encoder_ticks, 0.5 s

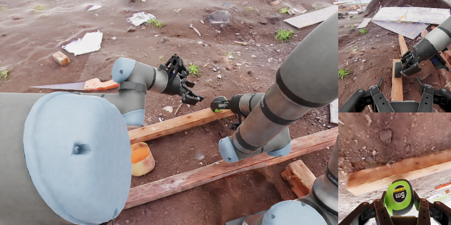R joints -88 -112 -147 35 100 -170, 496 -341 108, 70 20 -69, -4 97 24, 60. L joints -107 -111 -111 -19 41 55, 490 -230 218, 8 -82 -57, -100 -8 -1, 75. Camera -16 9 768, 62 -16 -77, -26 -97 -1
1050,775,377,2443,3184,113,60,828,780,784,1835,2513,2670,75

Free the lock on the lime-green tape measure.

1051,768,375,2455,3182,109,20,819,746,801,1848,2502,2685,74
